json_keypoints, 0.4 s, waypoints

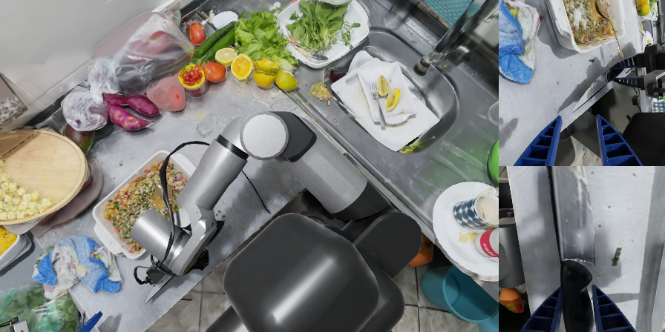R 249 73 57, 0 1 -100, 100 1 0, 27. L 271 337 134, 14 -82 -55, -21 -57 79, 36. Camera 123 -4 959, 20 -19 -96, -69 -73 0
{"right": {"points": [248.5, 72.1, 176.6, 225.2, 73.0, 56.6, 272.3, 73.3, 56.7]}, "left": {"points": [254.4, 435.4, 200.5, 265.4, 321.0, 156.2, 277.0, 352.9, 111.9]}}

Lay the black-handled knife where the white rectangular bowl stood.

{"right": {"points": [248.9, 72.5, 141.1, 238.6, 73.1, 21.2, 258.6, 73.1, 21.1]}, "left": {"points": [254.3, 435.6, 200.6, 265.2, 321.0, 156.4, 276.9, 353.3, 111.6]}}
